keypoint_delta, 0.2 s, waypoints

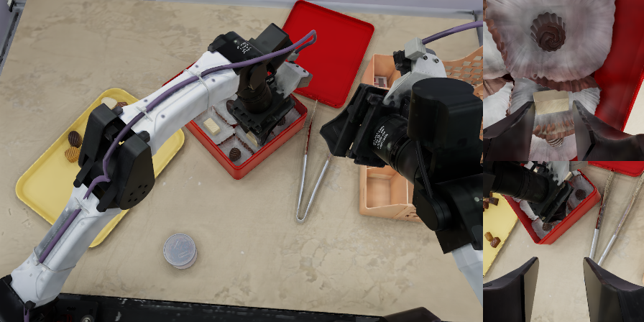R 155 556 283, -29 58 76, 92 40 4, 44. L 38 782 391, 29 96 3, 65 -17 -74, 40. Camera 808, 1 92 39, 100 -1 0

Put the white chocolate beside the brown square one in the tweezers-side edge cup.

R505506527502509491470489500 L495444495517493523525490517
